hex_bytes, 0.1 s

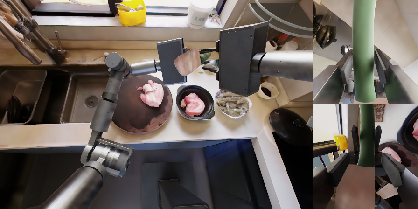R 172 321 300, -37 67 65, 24 74 -63, 46. L 185 348 333, 96 -27 3, -23 -74 63, 27. Camera 654, 5 92 40, 100 -5 0

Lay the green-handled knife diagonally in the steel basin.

7FB7F877E8008047EE28A800800800800800800C5F
